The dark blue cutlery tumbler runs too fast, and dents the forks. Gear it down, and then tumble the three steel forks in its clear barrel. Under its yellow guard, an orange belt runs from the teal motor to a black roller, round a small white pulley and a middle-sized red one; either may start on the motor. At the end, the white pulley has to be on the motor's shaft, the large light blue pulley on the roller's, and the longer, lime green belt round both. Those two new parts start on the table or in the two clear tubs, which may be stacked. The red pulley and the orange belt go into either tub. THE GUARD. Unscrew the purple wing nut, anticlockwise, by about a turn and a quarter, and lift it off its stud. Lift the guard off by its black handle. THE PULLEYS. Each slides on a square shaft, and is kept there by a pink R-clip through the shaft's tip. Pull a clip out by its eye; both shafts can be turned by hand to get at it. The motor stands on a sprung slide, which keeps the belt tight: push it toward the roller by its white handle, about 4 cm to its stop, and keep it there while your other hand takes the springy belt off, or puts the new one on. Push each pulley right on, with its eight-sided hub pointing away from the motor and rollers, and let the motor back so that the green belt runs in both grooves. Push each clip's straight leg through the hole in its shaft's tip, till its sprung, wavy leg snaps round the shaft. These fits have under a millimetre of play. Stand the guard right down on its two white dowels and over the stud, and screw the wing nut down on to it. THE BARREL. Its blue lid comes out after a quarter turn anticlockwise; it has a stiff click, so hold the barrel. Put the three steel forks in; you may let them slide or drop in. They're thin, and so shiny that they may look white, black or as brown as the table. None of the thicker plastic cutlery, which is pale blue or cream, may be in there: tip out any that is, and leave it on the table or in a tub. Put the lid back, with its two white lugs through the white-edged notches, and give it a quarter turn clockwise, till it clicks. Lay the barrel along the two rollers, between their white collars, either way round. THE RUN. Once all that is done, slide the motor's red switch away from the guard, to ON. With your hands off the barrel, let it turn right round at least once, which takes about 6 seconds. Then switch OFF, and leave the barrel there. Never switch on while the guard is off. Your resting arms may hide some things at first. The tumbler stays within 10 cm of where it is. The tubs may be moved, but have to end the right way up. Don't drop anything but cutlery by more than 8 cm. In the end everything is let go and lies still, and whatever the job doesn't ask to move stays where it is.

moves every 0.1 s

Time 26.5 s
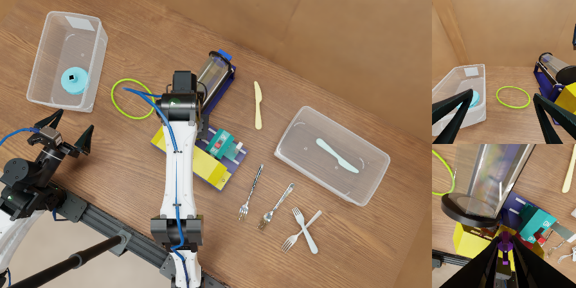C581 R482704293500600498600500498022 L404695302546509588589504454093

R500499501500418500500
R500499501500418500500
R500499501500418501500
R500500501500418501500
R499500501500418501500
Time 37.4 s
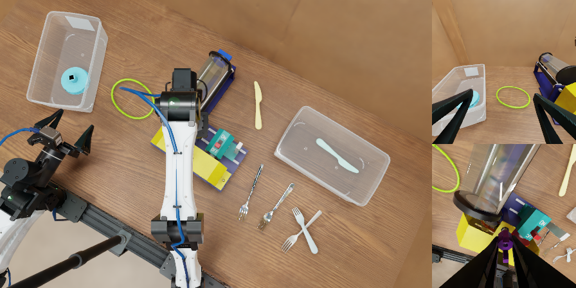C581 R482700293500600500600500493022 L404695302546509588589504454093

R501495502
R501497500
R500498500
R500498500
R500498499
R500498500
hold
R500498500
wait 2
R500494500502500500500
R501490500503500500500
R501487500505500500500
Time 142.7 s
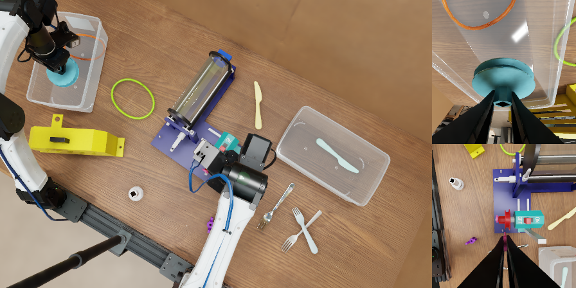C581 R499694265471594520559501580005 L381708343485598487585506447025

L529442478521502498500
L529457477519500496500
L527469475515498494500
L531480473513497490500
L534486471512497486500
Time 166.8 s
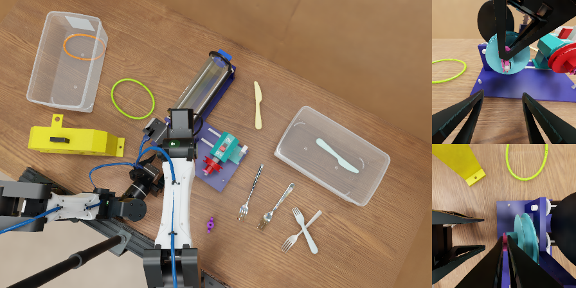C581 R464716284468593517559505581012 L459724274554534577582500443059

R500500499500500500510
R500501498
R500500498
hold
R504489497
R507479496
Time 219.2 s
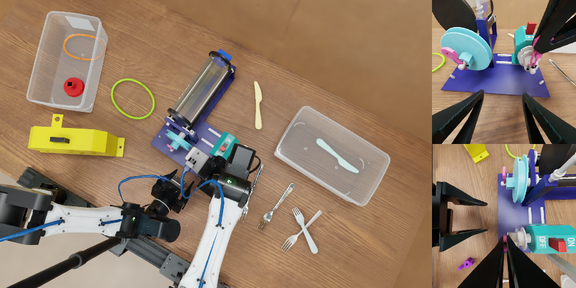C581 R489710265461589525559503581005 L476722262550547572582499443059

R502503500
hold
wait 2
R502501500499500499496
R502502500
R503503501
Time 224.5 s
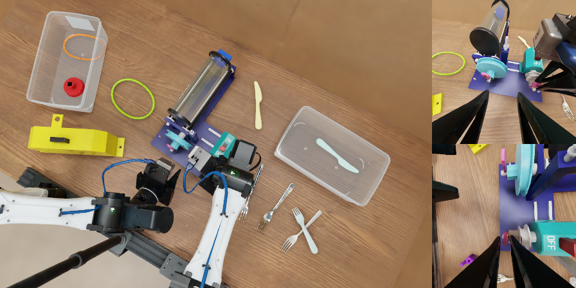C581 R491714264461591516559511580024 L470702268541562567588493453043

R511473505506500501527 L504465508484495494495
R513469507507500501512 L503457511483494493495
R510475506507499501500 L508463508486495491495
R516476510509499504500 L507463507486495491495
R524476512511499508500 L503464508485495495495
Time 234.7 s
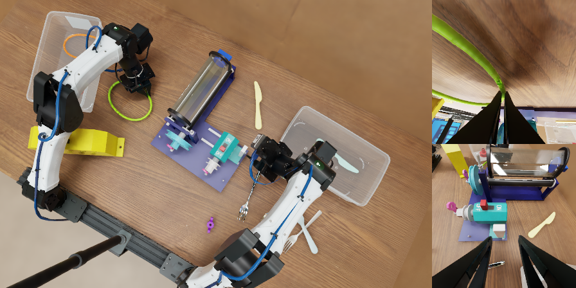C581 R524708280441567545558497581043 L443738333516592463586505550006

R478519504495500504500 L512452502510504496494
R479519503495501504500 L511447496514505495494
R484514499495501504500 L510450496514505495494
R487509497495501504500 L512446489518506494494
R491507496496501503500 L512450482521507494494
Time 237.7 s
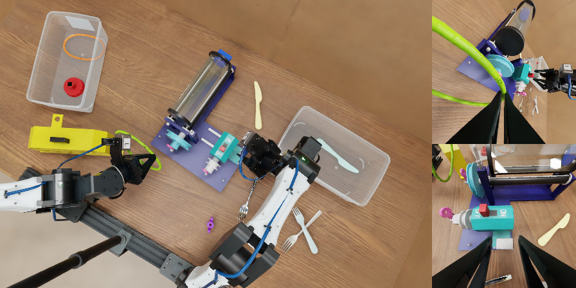C581 R518713281439567542559502581043 L457701274564559549572432486006

L505499487509495486494
L513497486509495480494
L518505482509496479494
L518513485507495482494
L518512489506494484494
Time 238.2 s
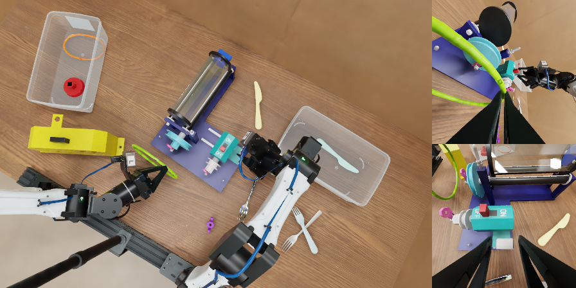C581 R518713281439567542559502581043 L466703267578531555547414482006

L516509491506495486494
L513506492505496489494
L506503495505497495494
L507499498505498497494
L509495501505498496494
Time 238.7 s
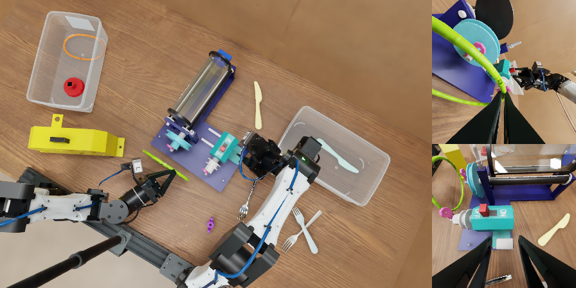C581 R518713281439567542559502581043 L470707265579519558535408482006

L511496501504499496494
L511494502504499496494
L511489503504499496494
L512487505503499497494
L513485507503499497494
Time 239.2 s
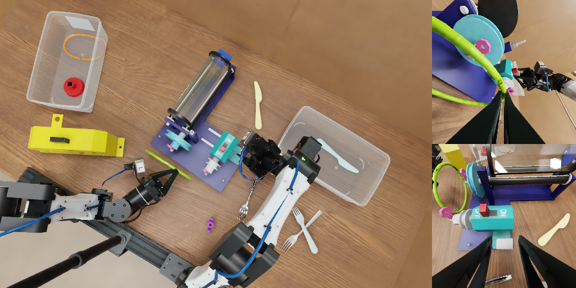C581 R518713281439567542559502581043 L471710266579517559534408481006

L515483506502500496494
L513485503502501497494
L512484501502501497494
L512485499503502497494
L512484498503502497494
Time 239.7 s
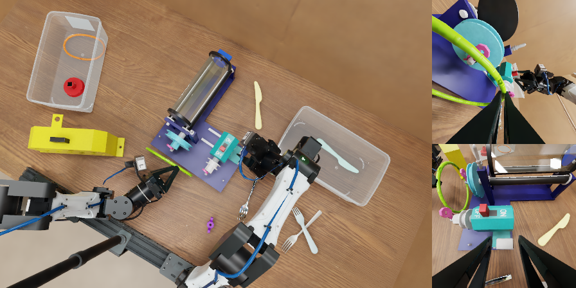C581 R518713281439567542559502581043 L472710268578517560534408481006

L511484498502502497494
L511484498502501497494
L508487499502501497494
L505489499
L502493499
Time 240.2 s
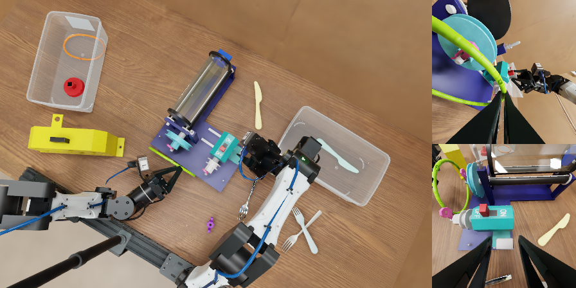C581 R518713281439567542559502581043 L475708268579515560533408479006

L502494500
L501495500
L501495500
L500496500
L500497500
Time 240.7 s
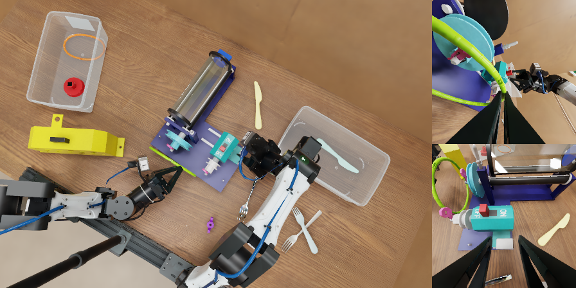C581 R518713281439567542559502581043 L475706268579513560532408479006

hold
hold
hold
R500500500500500500460
R500500500500500500460
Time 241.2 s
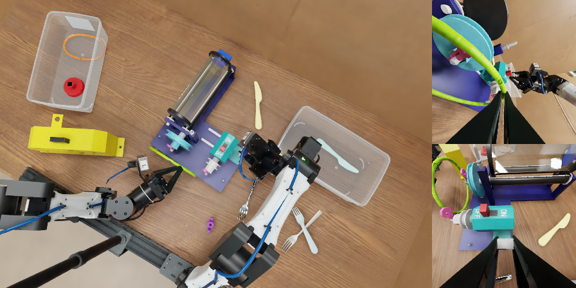C581 R518713281439567542559503581022 L475706268579513560532408479006

R500500501501500500479
R500500501500500500478
R500500501500500500478
R494500505
R488500509
R483500512
R477500516
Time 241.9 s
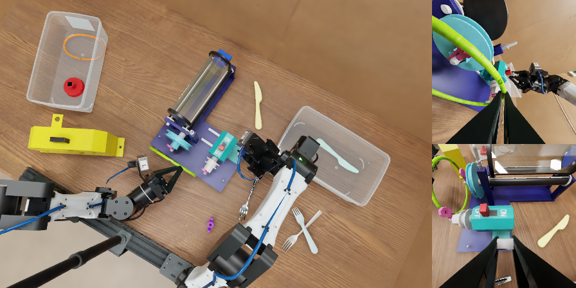C581 R517713282440568543559501581022 L475706268579513560532408479006

R474500518
R473500519
R473500519
R475500517
R477500516
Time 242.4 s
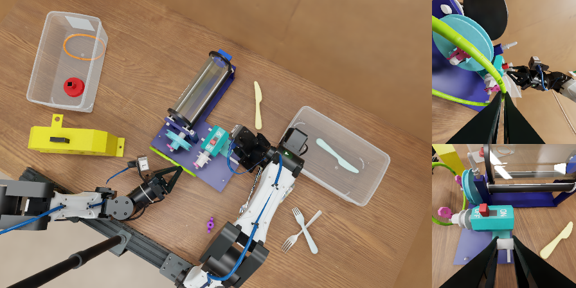C581 R511713286440568543559501581022 L475706268579513560532408479006

R482500513
R483500512
R483500512
R482500513
R482500513
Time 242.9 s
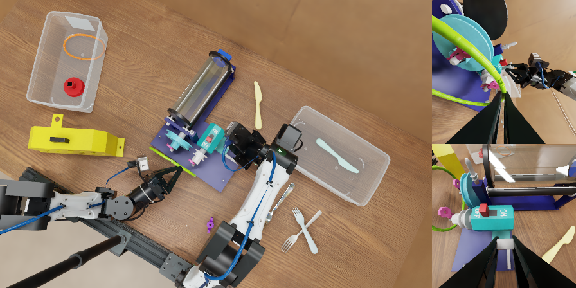C581 R508713288440568543559501581022 L475706268579513560532408479006

R482500513
R484500511
R486500510
R486500510
R486500510
R486500510
R486500510
R486500510
R486500510
R486500510 L499498503497502497494
R487500510 L499496507495504493494
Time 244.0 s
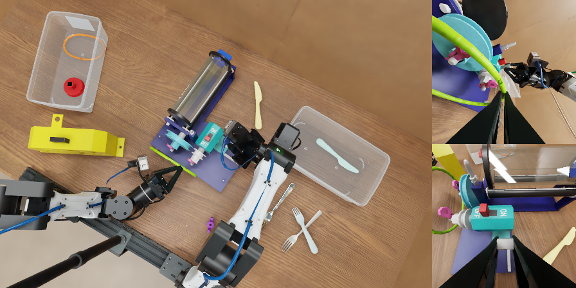C581 R507713289441568543559501581022 L475705268580511559528406480006

R486500510 L500497510494504493494
R486500510 L500505510495505497494
R487500510 L502509508496504500494
R486500510 L503509508498504501494
R486500510 L505510508499503502494
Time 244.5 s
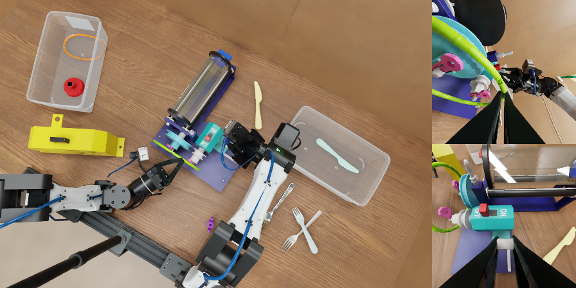C581 R507713289441568543559501581022 L476702273582508557521403485006

R487500510 L507509508499503503494
R486500510 L507510505500502503494
R486500510 L506512504500502504494
R486500510 L506514505500502504494
R486500510 L506515507500501504494
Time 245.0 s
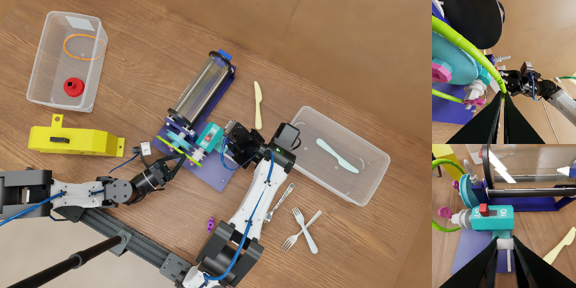C581 R507713289441568543559501581022 L478701276582507557519403485006

R487500510 L505516504500501505494
R486500510 L504516503500502505494
R487500510 L504517503500502504494
R486500510 L503518502500501505494
R487500510 L502517500500501505494
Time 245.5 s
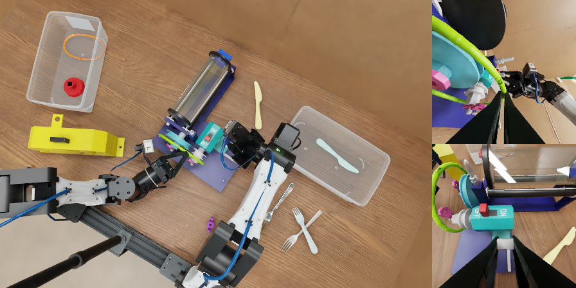C581 R507713289441568543559501581022 L480702278582507556519403485006

R486500510 L502513500500501504494
R486500510 L501513500500501504494
R486500510 L501513500500501504494
R486500510 L501514500500501504494
R486500510 L501512500500501504494
R486500510 L500507500
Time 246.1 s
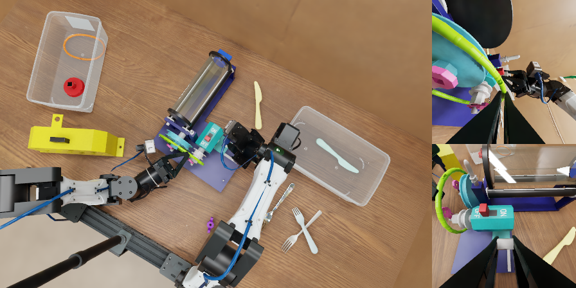C581 R507713289441568543559501581022 L480705278583510555521403485006

R486500510 L500503500
R486500510 L500502500
R486500510
R486500510
R486500510
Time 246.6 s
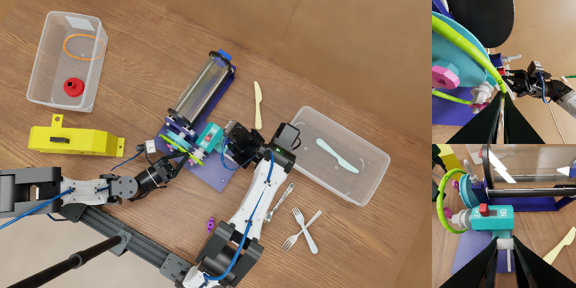C581 R507713289441568543559501581022 L480706278583511555522404485006

R486500510
R486500510 L501501502
R486500510 L501501504
R487500510 L502501505
R486500510 L503501505
R487500510 L504500504
R487500510 L504500504
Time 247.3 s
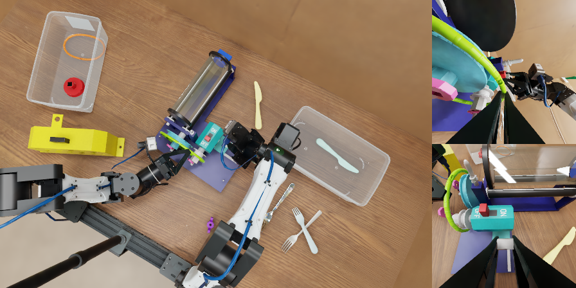C581 R507713289441568543559501581022 L481706280582511556522404485006

R486500510 L504500503
R486500510 L504500504
R486500510 L504501503
R486500510 L505501502
R486500510 L506501498
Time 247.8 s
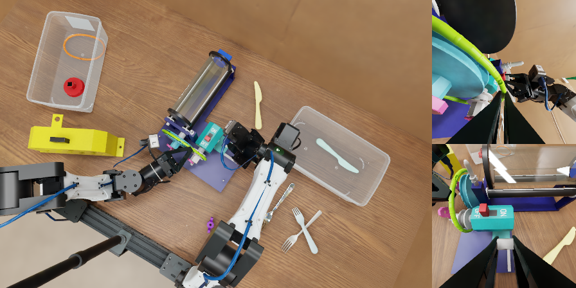C581 R507713289441568543559501581022 L482706281582511556522404485006

R486500510 L506501496
R487500510 L505500496
R486500510 L505500495
R486500510 L505500495
R486500510 L503501495
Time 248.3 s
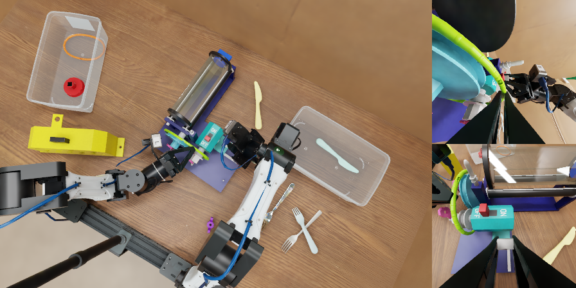C581 R507713289441568543559501581022 L484706282583511555522404485006

R487500510 L502501495
R486500510 L502501495
R486500510 L502501494
R486500510 L502501494
R487500510 L501500496
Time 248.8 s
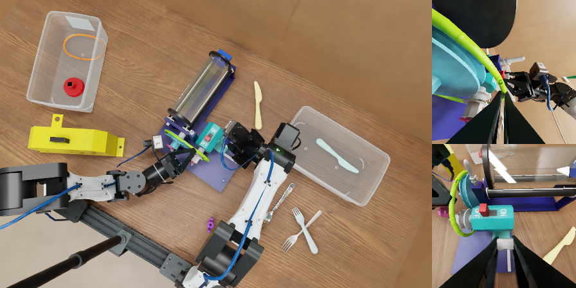C581 R507713289441568543559501581022 L485706280583511554522404485006

R487500510
R486500510
R486500510
R486500510
R486500510
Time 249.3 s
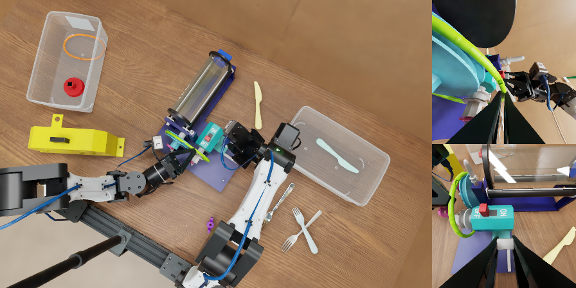C581 R507713289441568543559501581022 L485706280583511555523404485006

R487500510 L500500502
R486500510 L501500505
R486500510 L501500506
R486500510 L502500506
R486500510 L502501504
R487500510 L501500504
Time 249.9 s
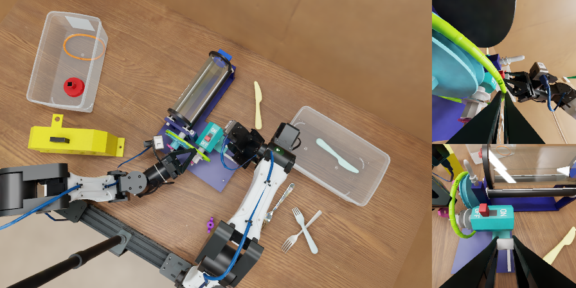C581 R507713289441568543559501581022 L485706280583511555523404485006

R486500510 L501499505
R486500510 L500499505
R486500510 L500499505
R486500510 L500499505
R486500510 L500499504
R487500510 L500499504
R487500510 L500499503
R486500510 L500499503
R486500510 L500499502
R487500510 L498499502
R486500510 L496499502
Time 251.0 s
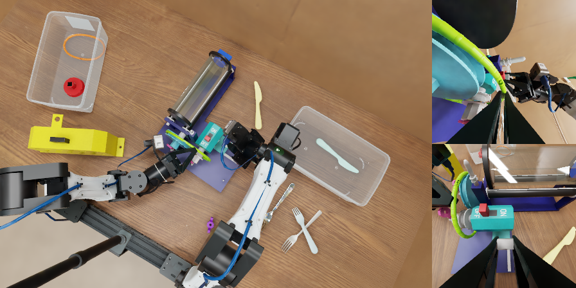C581 R507713289441568542559501581022 L485706281583511555523404485006

R486500510 L493499501
R486500510 L491499501
R486500510 L488499500
R486500510 L486500500
R486500510 L488499498
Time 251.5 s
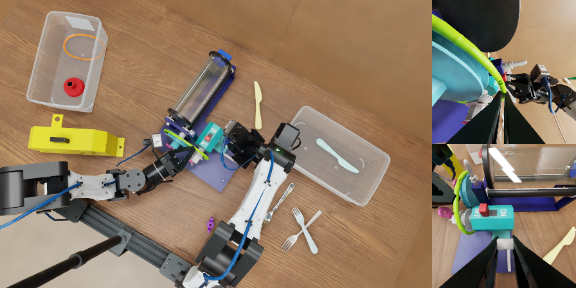C581 R507713289441568542559501581022 L484707282582511556523404485006

R487500510 L491498496
R486500510 L492497492
R486500510 L491497489
R486500510 L491497489
R486500510 L490496489
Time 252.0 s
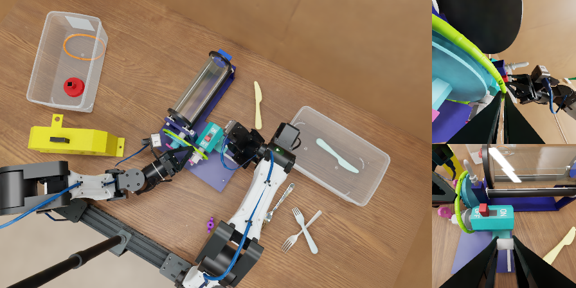C581 R507713289441568542559501581022 L483707282582512556524404485006

R486500510 L489496487
R486500510 L489496485
R486500510 L489496485
R486500510 L490495488
R486500510 L490495490
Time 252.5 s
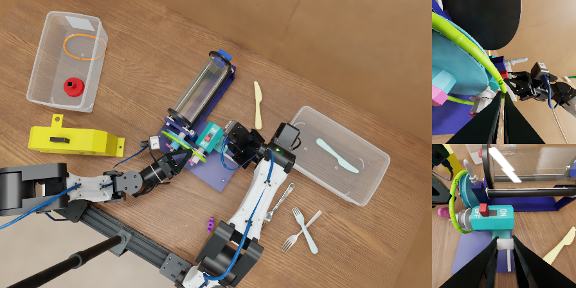C581 R507713289441568542559501581022 L482707280583511555523404485006

R486500510 L491496491
R486500510 L491496492
R486500510 L491496492
R486500510 L491496492
R487500510 L494496494
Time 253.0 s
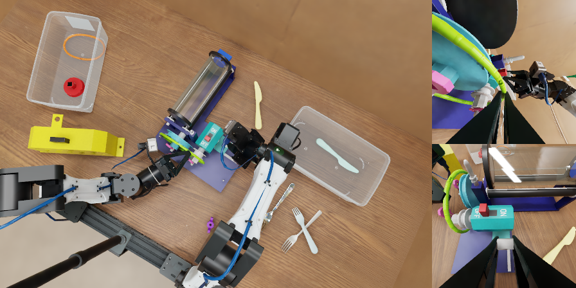C581 R507713289441568542559501581022 L481706278583511555523404484006

R486500510 L496498497
R486500510 L498500499
R486500510
R486500510
R487500510
R486500510
R486500510 L501500501
R486500510 L503499503
R487500510 L504499505
R487500510 L505499506
R486500510 L506499507
R486500510 L507499508
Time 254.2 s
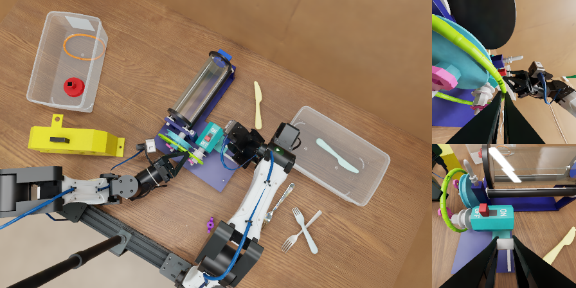C581 R507713289441568542559501581022 L480706278582511556523404485006

R486500510 L508499509
R487500510 L510499509
R486500510 L512499508
R486500510 L512500507
R486500510 L513501503
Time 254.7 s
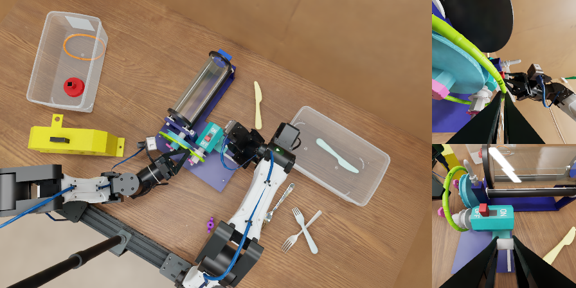C581 R507713289441568542559501581022 L481705280582510556522404485006

R487500510 L513503501
R486500510 L512503501
R486500510 L512505500
R486500510 L512506500
R486500510 L511506500
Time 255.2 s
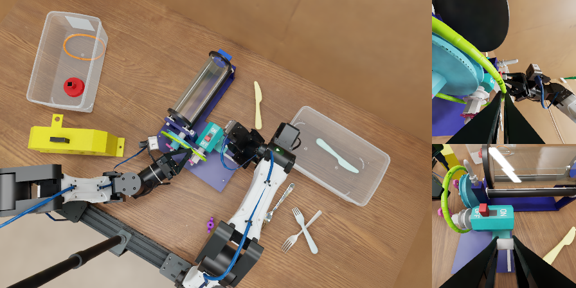C581 R507713289441568542559501581022 L482704280582509556521404485006

R487500510 L510507500
R486500510 L510507500
R486500510 L510507500
R486500510 L509507500
R486500510 L506506500
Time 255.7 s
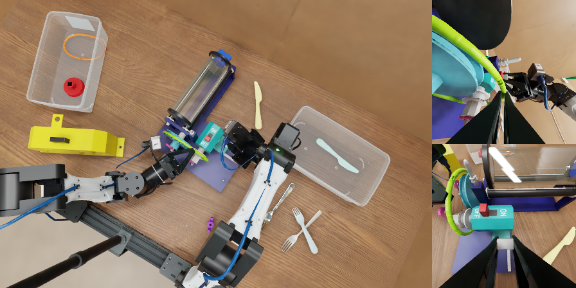C581 R507713289441568542559501581022 L484705280582510556522404485006

R487500510 L504503500
R486500510 L503501500
R486500510
R486500510
R486500510
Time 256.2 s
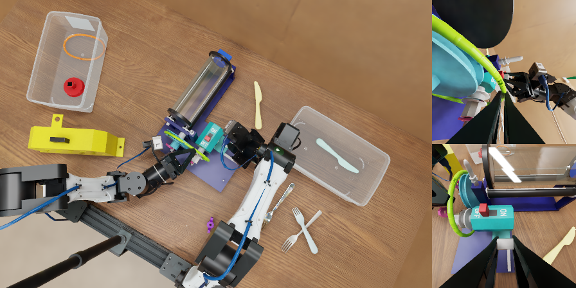C581 R507713289441568542559501581022 L485706280582511556523404485006

R486500510
R486500510
R487500510
R487500510 L498501500
R486500510 L496501500
R486500510 L494501500
R486500510 L493501500
R486500510 L491502500
R487500510 L488502501
R486500510 L489503501
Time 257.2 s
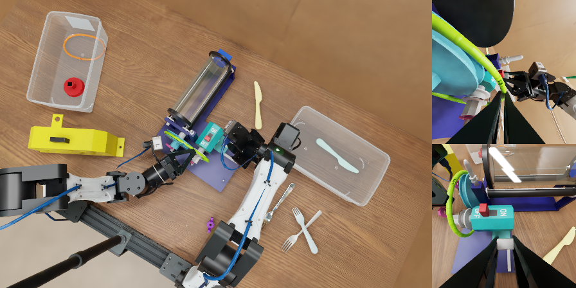C581 R507713289441568542559501581022 L484706280583511555522404485006

R486500510 L490502501
R486500510 L491500498
R486500510 L490500496501500500494
R487500510 L489500495
R486500510 L488501495
